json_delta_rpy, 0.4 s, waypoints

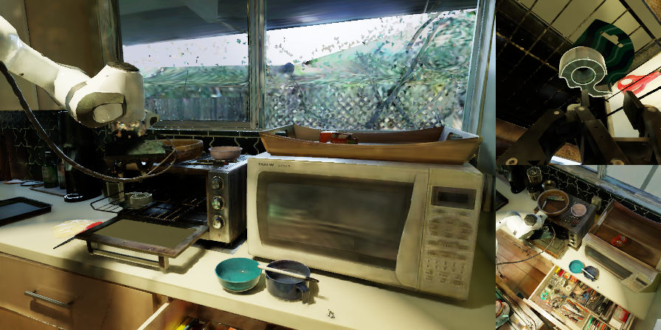R 634 128 231, 30 36 -88, -76 65 1, 40. Camera 25 -605 436, 86 48 -19, 48 -88 -1

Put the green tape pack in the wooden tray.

{"arm": {"position": {"x": 7.2, "y": -22.2, "z": 0.2}, "rotation": {"roll": 1.1, "pitch": -1.7, "yaw": 3.9}, "grip": 0.45}}
